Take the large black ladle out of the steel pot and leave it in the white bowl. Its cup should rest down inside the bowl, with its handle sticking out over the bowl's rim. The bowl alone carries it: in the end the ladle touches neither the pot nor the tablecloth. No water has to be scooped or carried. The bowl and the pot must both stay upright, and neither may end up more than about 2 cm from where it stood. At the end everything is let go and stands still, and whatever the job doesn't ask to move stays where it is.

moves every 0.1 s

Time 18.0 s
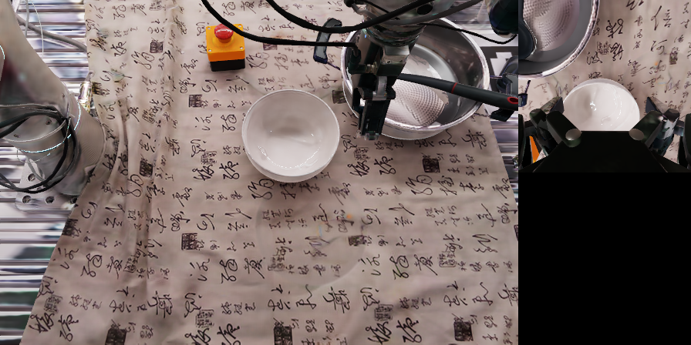C568 R540641331502600500501500600095e432491323

R505500502500501500500e505501501
R518500508501506500500e517503503
R536502515501511501500e534508506
R553505522501514501500e550514510
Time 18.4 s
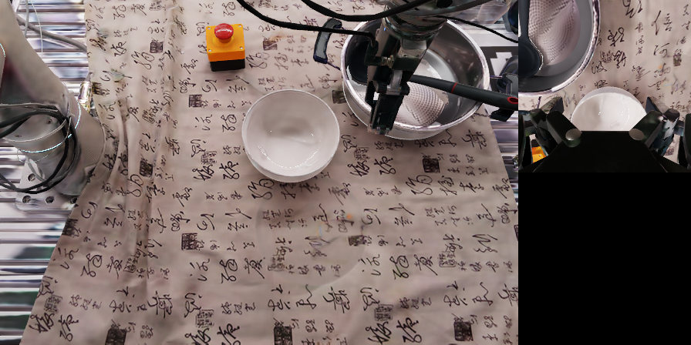C568 R546641333501600501510499599095e437492324

R565509528502517501500e561520515
R571515532501519501500e566527520
R574520533500520501500e568533524
R570524534500519501500e565538526
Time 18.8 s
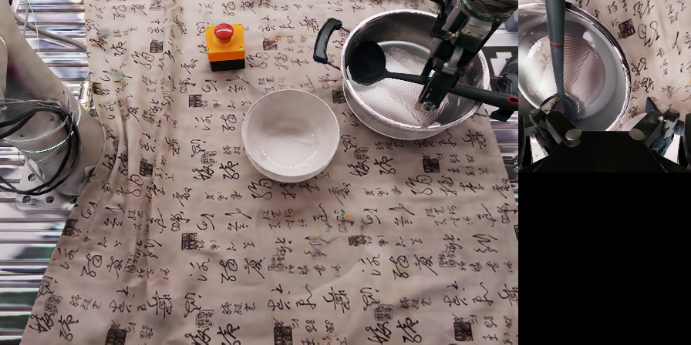C568 R574646346500600502542498591095e462503331

R563526532499517500500e557539527
R553526528499514500500e548538525
R540523523499510500500e536532521
R525516514499506500500e523522513
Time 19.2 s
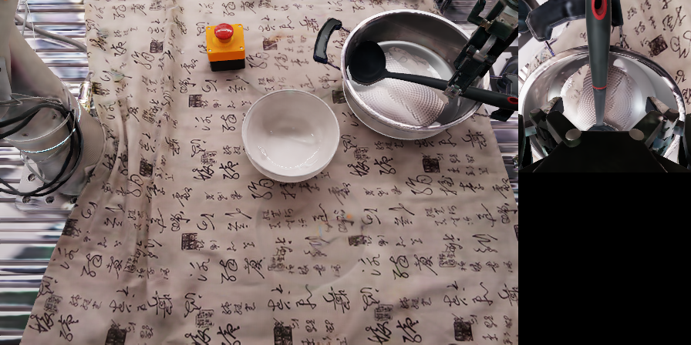C568 R592655355500600501559499581095e478515339

R512508506e511511506
R504502502
hold
hold
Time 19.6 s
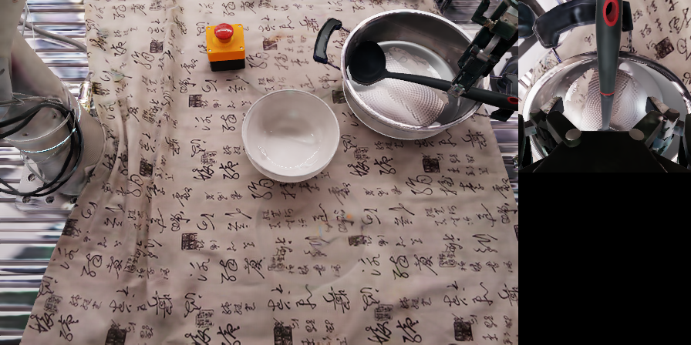C568 R594656356500600501560499580095e480517340

hold
R501504499
R502509498
R501513498500501500490
R500514498500501500490
R499515498500501501478
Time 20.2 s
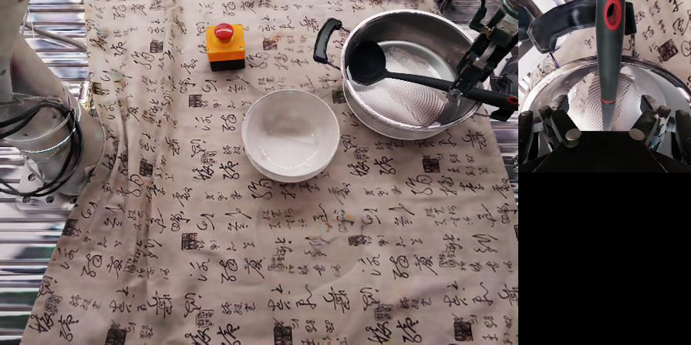C568 R595659356501600501560499580085e482518341

R498515499500501501487
R499514499500501500474
R499512499500500500485
R498510500500500501474
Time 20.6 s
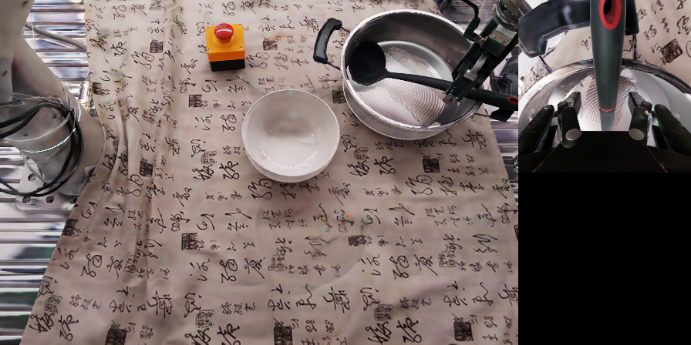C568 R594664355500600500561500579058e483520341

R499508501500500500487
R500504501500500500475
R499502500500500500487
R499501500500500500460
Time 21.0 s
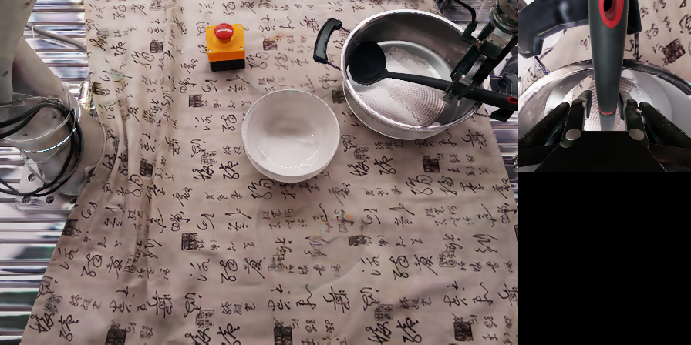C568 R594666355500600500561500579033e484521342

R500500500500500500467
R500499500500500500468
R501498500500500500477
R502495499500500500477
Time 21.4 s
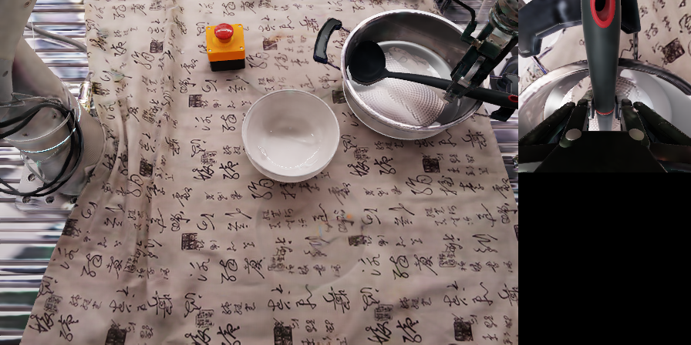C568 R594666355500600500561500579023e484521342

R504491498500500500477
R505487497
R506485497501500500490
R506484496502500501490
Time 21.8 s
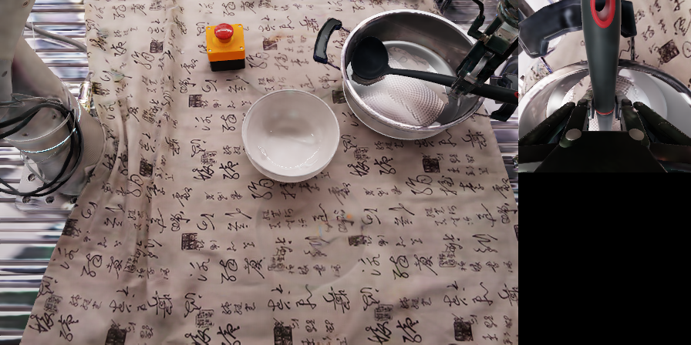C568 R595662355498600500560501580023e484520341

R505484497503500502490
R506483498503501502490
R506484499
R505485500502500501490
